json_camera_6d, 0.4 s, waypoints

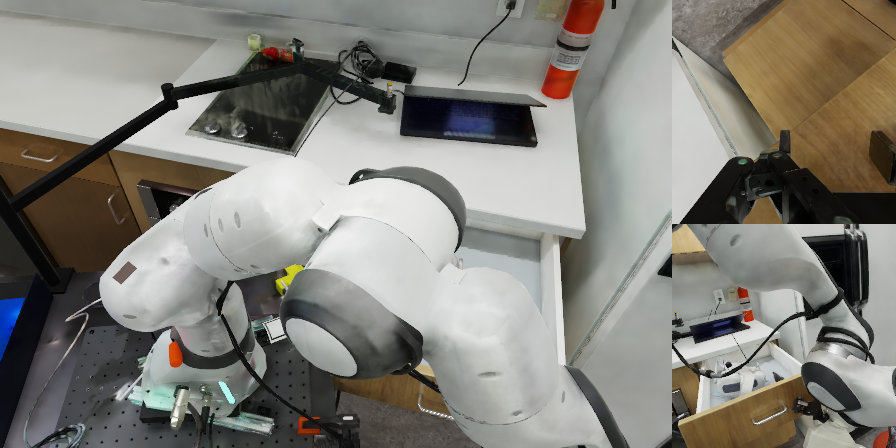R 296 395 862, 8 -10 99, -66 -75 -2, 61. Camera 875, 0 -70 -72
{"arm": {"position": [0.296, 0.395, 0.862], "rotation": [-0.749, 0.651, 0.126, -0.658, -0.753, -0.022], "gripper": 0.061}}

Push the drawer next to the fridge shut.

{"arm": {"position": [0.302, 0.380, 0.878], "rotation": [-0.749, 0.651, 0.123, -0.658, -0.753, -0.025], "gripper": 0.006}}
